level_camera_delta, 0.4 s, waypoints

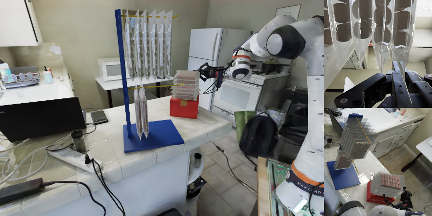R 222 224 1070, -97 0 23, 0 -100 1, 5. Camera 466, 0 42 91, 100 0 0

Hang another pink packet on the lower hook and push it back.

R494344485539502476495
